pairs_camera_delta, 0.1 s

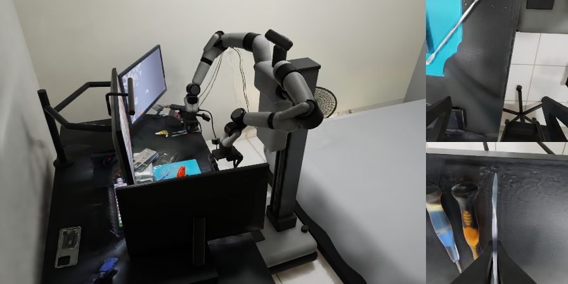R -136 -57 1931, -16 83 53, 33 55 -77, 4. L 52 116 1488, -1 83 55, 93 -20 31, 89. Camera 1070, 0 -83 -56

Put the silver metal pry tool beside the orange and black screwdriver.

R: position x=+0 y=+3 z=-3 rotation rx=-0.7 ry=-0.7 rz=-0.6 grip=-4
